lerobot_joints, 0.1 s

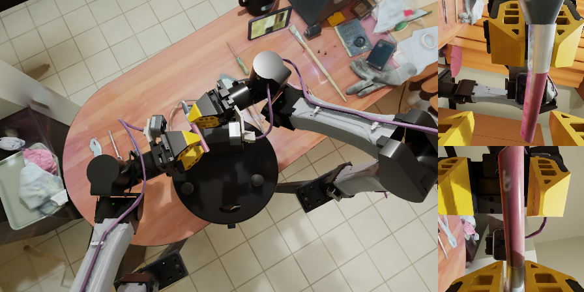R joints 24 94 54 39 -68 -80, 306 -8 275, -3 100 -1, 18 1 98, 11. L joints -27 84 44 39 65 -100, 255 12 270, -3 -100 -2, 21 -2 98, 56. Camera 148 10 775, 16 -8 -98, -44 -90 0
{"right_j1.pos": 23.8, "right_j2.pos": 93.9, "right_j3.pos": 54.0, "right_j4.pos": 39.0, "right_j5.pos": -67.9, "right_j6.pos": -80.3, "right_grip.pos": 12, "left_j1.pos": -27.0, "left_j2.pos": 84.4, "left_j3.pos": 43.7, "left_j4.pos": 38.7, "left_j5.pos": 65.1, "left_j6.pos": -100.2, "left_grip.pos": 61}

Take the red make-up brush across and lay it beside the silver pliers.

{"right_j1.pos": 23.8, "right_j2.pos": 93.9, "right_j3.pos": 54.0, "right_j4.pos": 39.0, "right_j5.pos": -67.9, "right_j6.pos": -80.3, "right_grip.pos": 0, "left_j1.pos": -28.2, "left_j2.pos": 85.0, "left_j3.pos": 46.2, "left_j4.pos": 38.4, "left_j5.pos": 61.4, "left_j6.pos": -99.7, "left_grip.pos": 62}
